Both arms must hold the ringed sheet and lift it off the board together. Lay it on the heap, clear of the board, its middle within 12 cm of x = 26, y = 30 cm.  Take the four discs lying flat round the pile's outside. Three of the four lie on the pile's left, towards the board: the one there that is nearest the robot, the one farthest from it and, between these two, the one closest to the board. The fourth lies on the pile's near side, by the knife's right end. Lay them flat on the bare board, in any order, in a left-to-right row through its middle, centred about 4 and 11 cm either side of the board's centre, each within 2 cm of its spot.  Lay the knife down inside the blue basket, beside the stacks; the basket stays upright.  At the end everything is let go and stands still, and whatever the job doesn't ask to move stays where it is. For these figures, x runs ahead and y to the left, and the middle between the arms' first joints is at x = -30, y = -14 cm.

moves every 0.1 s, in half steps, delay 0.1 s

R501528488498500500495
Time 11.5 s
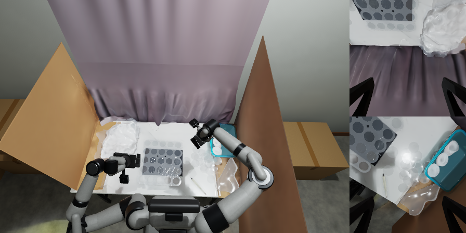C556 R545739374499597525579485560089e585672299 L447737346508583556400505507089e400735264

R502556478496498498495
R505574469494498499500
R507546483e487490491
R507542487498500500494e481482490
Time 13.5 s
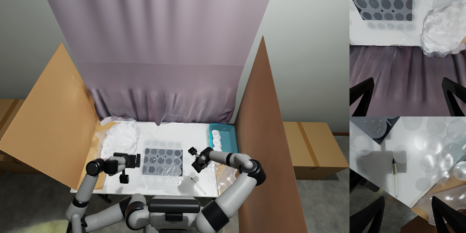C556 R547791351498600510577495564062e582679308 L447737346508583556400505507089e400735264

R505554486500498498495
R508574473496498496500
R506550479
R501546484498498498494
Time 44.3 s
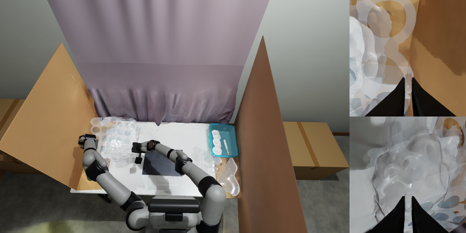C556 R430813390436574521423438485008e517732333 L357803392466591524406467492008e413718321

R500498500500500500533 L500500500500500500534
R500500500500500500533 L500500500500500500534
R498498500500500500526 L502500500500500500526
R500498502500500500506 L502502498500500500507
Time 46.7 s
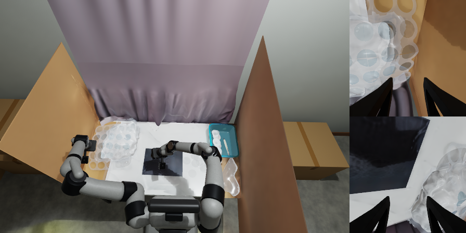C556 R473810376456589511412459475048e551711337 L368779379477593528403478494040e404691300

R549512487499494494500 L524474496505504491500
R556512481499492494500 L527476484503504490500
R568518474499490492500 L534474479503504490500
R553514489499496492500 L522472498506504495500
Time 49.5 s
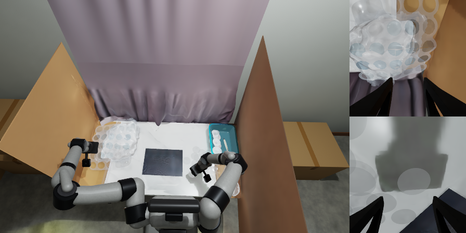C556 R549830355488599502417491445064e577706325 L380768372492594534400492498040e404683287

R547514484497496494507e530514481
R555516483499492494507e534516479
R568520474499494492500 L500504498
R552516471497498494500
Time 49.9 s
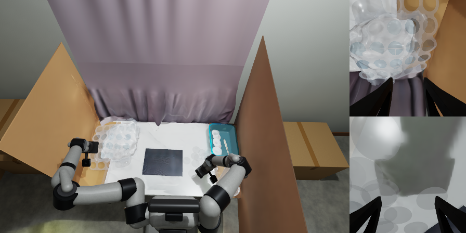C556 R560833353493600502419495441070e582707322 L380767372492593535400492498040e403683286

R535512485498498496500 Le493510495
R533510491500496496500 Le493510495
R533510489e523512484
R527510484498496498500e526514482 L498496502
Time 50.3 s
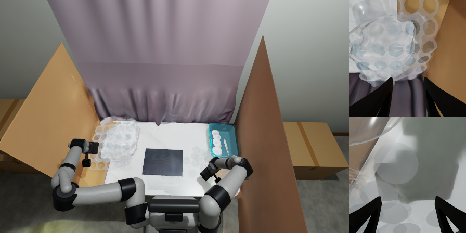C556 R568835350497600501421499439070e584708321 L380768372492594534400492498040e403684286

R523508484
R515506485498498498500
R509504491
R512504495
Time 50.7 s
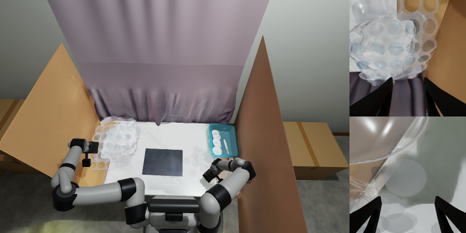C556 R572837348499600501422500438070e587710318 L380768372492593535400492498040e403684286

R511504493
R511504491e513508489
R513504491498498498500e515508489
R509504491
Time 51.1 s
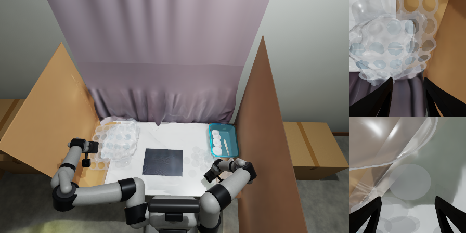C556 R575837348500600501423501437070e588710318 L380768372492593535400492498040e403684286

R497502492
R495500494
R496500496
hold
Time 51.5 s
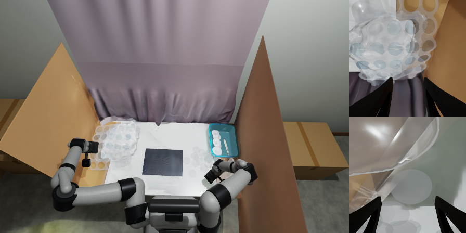C556 R575837347500600500423501437070e589711317 L380768372492594534400492498040e403684286

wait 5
R498508496
R497516492
R499514494
R500512500
R505510506
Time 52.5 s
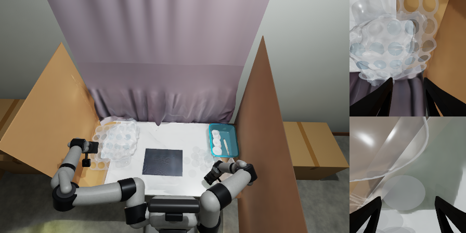C556 R575839345499600499423499437070e589713317 L380768372492594534400492498040e403684286

R503512506
R499512506
R499510508
R499510508
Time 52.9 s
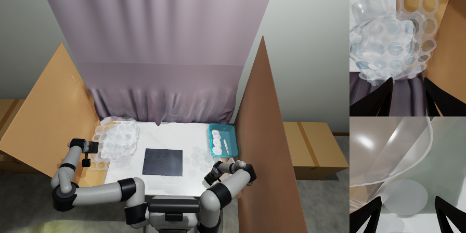C556 R575841345500600499422499437070e589714317 L380768372492594534400492498040e403684286

R501508506
R499508506
R501508506
R501508508
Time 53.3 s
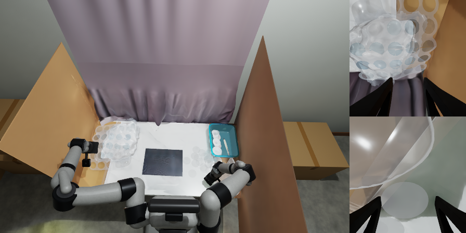C556 R575843345500600499422499437070e589715317 L380768372492594534400492498040e403684286

R501506508
R501506508
R501506508
R501506508
R501506508
R501506508
R501506508
R501506508
R501506508
R501506508
R501506508
R501506508
R501506508
R501504508
R501504508
R501504508504500500473
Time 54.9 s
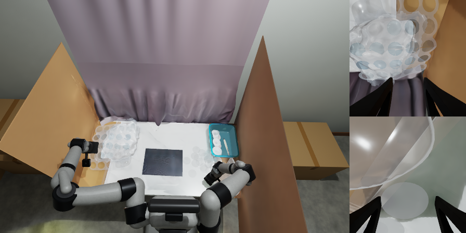C556 R575843345499600498422499437070e589715318 L380768372492594534400492498040e403684286

R501504508502500500473
R496504504502500500484
R494504501500500500491
R494504501500500500490
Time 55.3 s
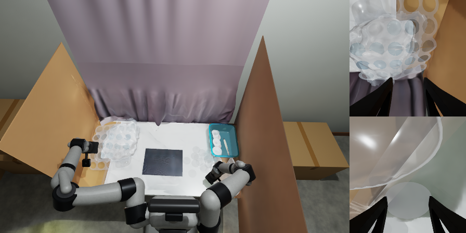C556 R576843346500600500422500437053e589715317 L380768372492594534400492498040e403684286

R494504499500500500490
R494496499
R496490496
R498464496
R502440498
R514452505
R514480505
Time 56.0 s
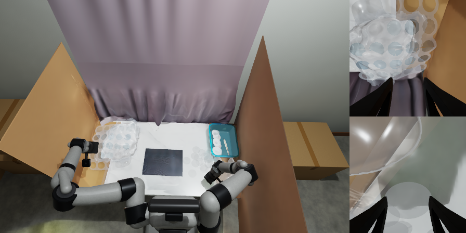C556 R573836345498600500423498437053e590711316 L380768372492594534400492498040e403684286

R508498495
R508500495
R506500497
R504500498
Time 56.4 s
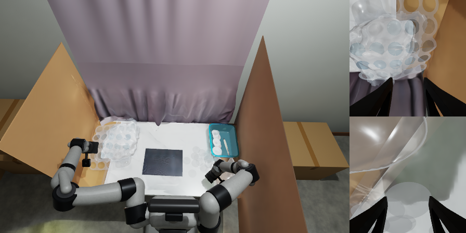C556 R574835346499600500422499437053e590709316 L380768372492594534400492498040e403684286

hold
hold
hold
hold
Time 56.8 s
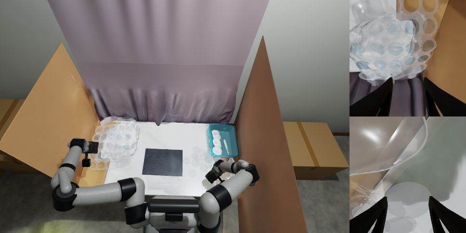C556 R575835345500600500422500437053e590709316 L380768372492594534400492498040e403684286

R471498511500502500490
R444494521500506500490
R421492531502506502490
R436492528
R446496519500504502490
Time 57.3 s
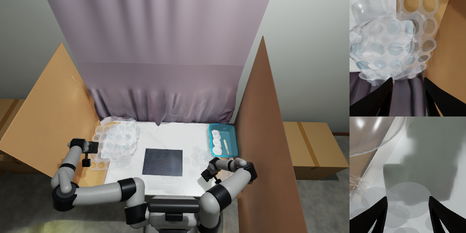C556 R566834348500600500420500440053e588709318 L380768372492594534400492498040e403684286

R440496524500508500490
R421494533502508502490
R440496524
R447498517500504502490
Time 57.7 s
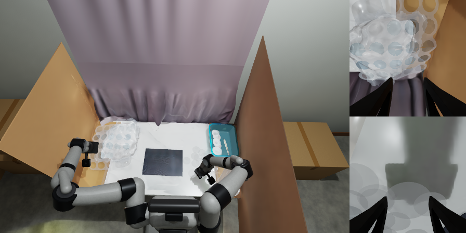C556 R555833352500600500417500444053e584711322 L380768372492594534400492498040e403684286

R440498522500508500490
R423498531500508502490e461512530
R440498524e468506523
R446498523502504502490
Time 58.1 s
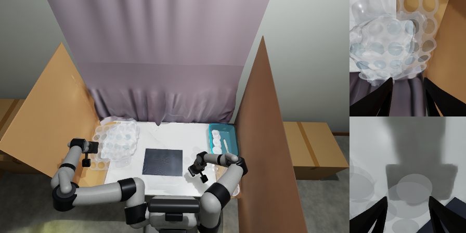C556 R543833355499600499414499449053e580713325 L380768372492594534400492498040e403684286

R440498528502508500490
R425496535502508500490
R438498520
R445502515500504502490
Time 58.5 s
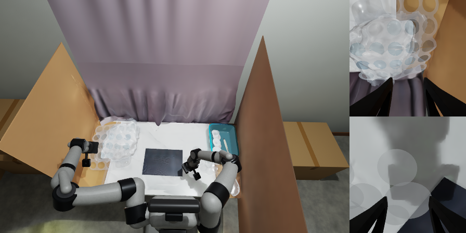C556 R533832360500600500412500453053e574716329 L380768372492594534400492498040e403684286

R442504521500508500490
R422502529500508502490
R435498518
R443502515500504502490
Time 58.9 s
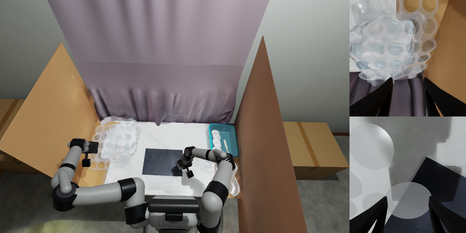C556 R522833364500600500410500457053e568719332 L380768372492594534400492498040e403684286

R442506521500508500490
R422504529502510502490e442518519
R435500514e453508514
R439502518502504502490
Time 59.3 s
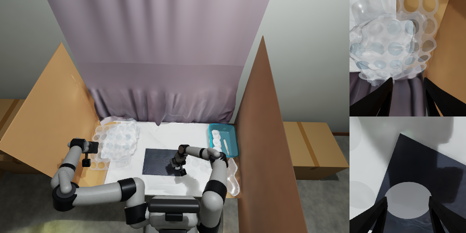C556 R511834367499600499408499462053e560723335 L380768372492594534400492498040e403684286

R442506521500506500490
R426506529500508500490
R435502512
R435504510498504504490
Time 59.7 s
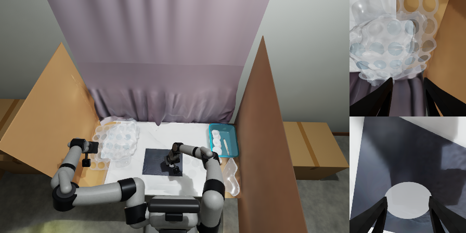C556 R501835372501600500406501466053e551726337 L380768372492594534400492498040e403684286

R437508518500508502490
R426508527500510500490
R435502510
R438504508500504504490
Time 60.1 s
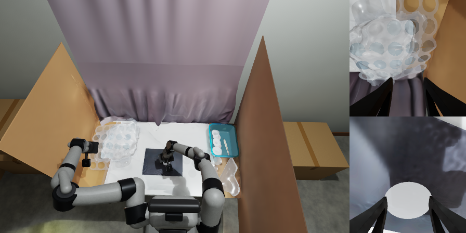C556 R490836376501600500404501471053e541730337 L380768372492594534400492498040e403684286

R449508513
R453508516500506500490
R446502505
R450502503498502504490
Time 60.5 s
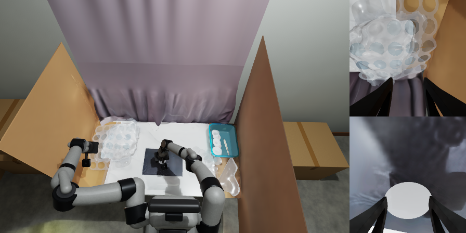C556 R483838379502600501403502474053e530733336 L380768372492594534400492498040e403684286

R462502501
R474502496
R479506494
R489512495
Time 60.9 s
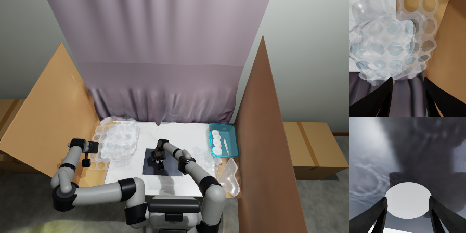C556 R478838381501600501403501475053e521733335 L380768372492594534400492498040e403684286

R495518494
R495514494
R494512497
R498514496
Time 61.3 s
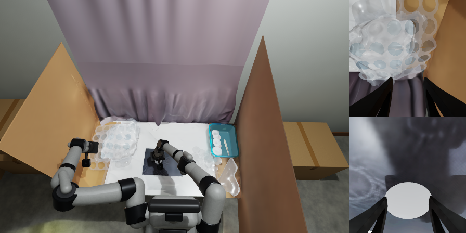C556 R476840380500600500403500475053e522736335 L380768372492594534400492498040e403684286

R502512496
R502506496
hold
hold
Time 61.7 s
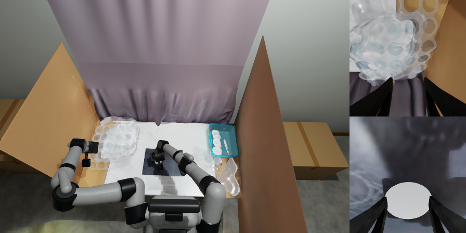C556 R477842380500600500403500475053e523738335 L380768372492594534400492498040e403684286

hold
R498500500500502500514
R498500500500502500514
R498500500500502500511
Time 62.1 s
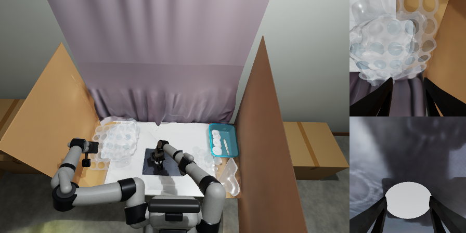C556 R477842380500600500403500475059e523738335 L380768372492594534400492498040e403684286

hold
hold
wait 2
R521472492
R541440486
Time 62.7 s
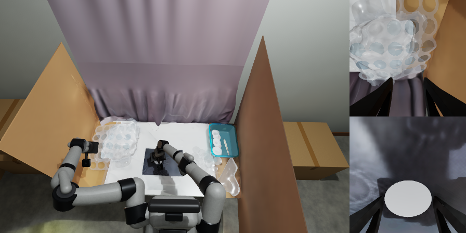C556 R476842378500600499403500475065e524737335 L380768372492594534400492498040e403684286

R574438495504510500500e623436523
R610454494504518496500e647442525
R633494482499518488500e620462511
R616510489501516490500
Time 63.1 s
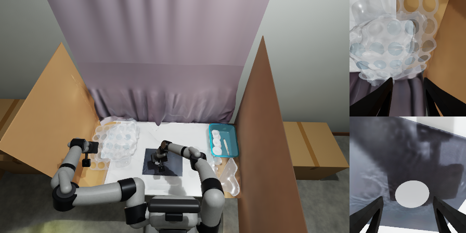C556 R484833374497600499402497481065e539729337 L380768372492594534400492498040e403684286

R579504485502514498500
R566502476500512500500
R578504479500514498505
R585506480500514498505
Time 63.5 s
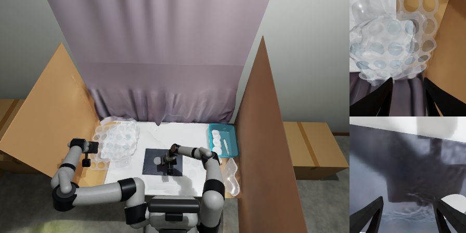C556 R499835370499600499400499490066e553725336 L380768372492594534400492498040e403684286

R576504479500514500500
R572504477500514500500
R576506475500514500500
R576506477500512500500
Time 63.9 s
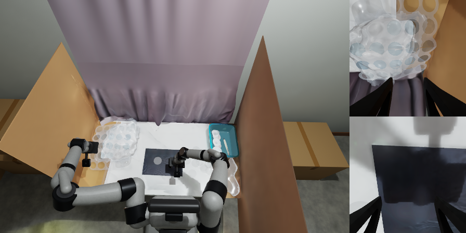C556 R513836366500600499400500500069e564722334 L380768372492594534400492498040e403684286

R576504475500512500500e537472483
R572504475500514502500e533472483
R564502480502512502500
R543500490502508500500
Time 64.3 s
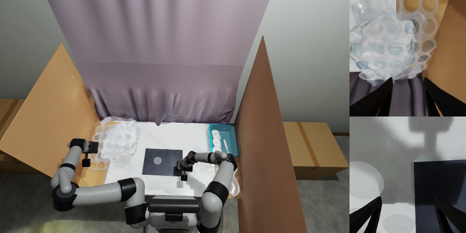C556 R527838361500600499400500510069e571718331 L380768372492594534400492498040e403684286

R535500487500506500500
R533500489500506500500
R533500485
R533502489500506500500
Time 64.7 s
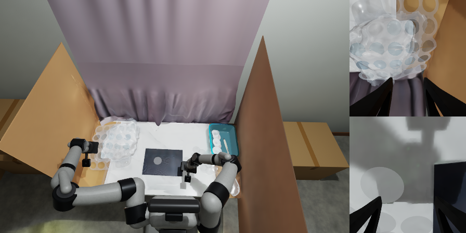C556 R534838359500600500401500514069e575716328 L380768372492594534400492498040e403684286

R523500492
R519500492
R517500490500502502500
R517500492
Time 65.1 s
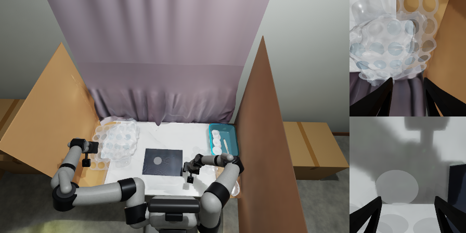C556 R538838357500600500402500517069e577715327 L380768372492594534400492498040e403684286

R517500492500502500500
R515500493
R510500495
R506500497
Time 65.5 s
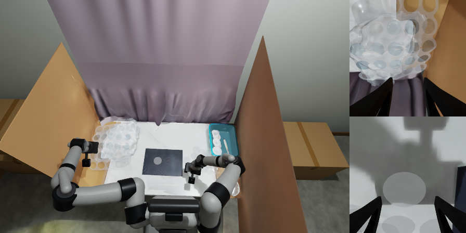C556 R540838357500600499402500519069e578715326 L380768372492594534400492498040e403684286

R504500498
R504498498
R504498498
hold
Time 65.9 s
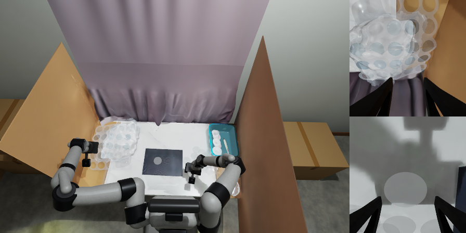C556 R541838356500600500402500519069e578715326 L380768372492594534400492498040e403684286

hold
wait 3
R500508500
R500518500
R498520500
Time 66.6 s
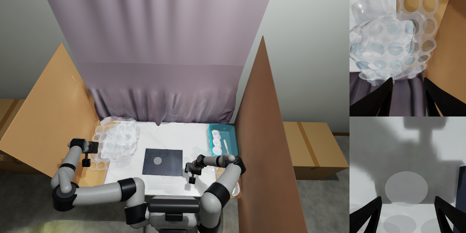C556 R541838357500600500402500518069e579715326 L380768372492594534400492498040e403684286

R498518500
R492514501
R494512501
R494512501
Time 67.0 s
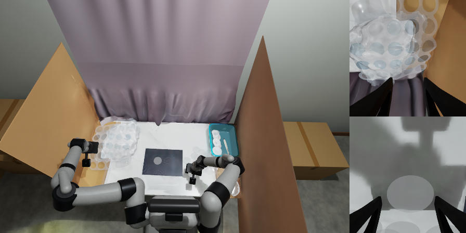C556 R542841356501600500402501518069e578717326 L380768372492594534400492498040e403684286

R494510503
R496508502
R494508503
R494506505
